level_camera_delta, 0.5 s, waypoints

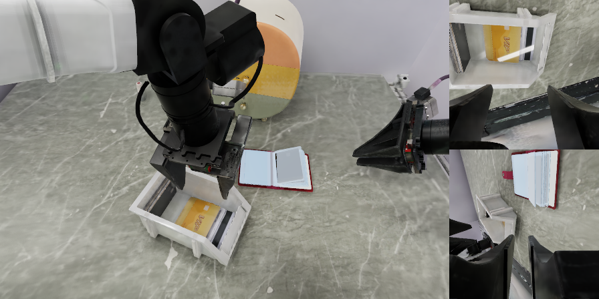R 259 379 330, -72 54 45, 56 82 -9, 20. L -22 354 245, 18 97 14, 94 -12 -32, 67. Camera 501, 2 75 66, 100 -3 0

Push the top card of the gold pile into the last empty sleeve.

R500500500500500500501 L484537489496511513499
